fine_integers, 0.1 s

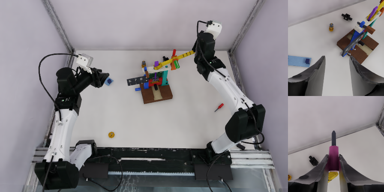R 483 -237 354, 95 -27 -17, -29 -95 -12, 16. L 318 229 320, 82 -55 -14, -54 -83 12, 37. Camera -185 27 990, 49 1 -87, 1 -100 -1
48319,-23733,35443,22820,-4583,19624,1555,31773,22935,31980,20249,-4885,16908,3747

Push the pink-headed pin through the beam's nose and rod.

45897,-21597,35809,23028,-4266,19748,0,31751,22906,31986,20247,-4889,16908,3742
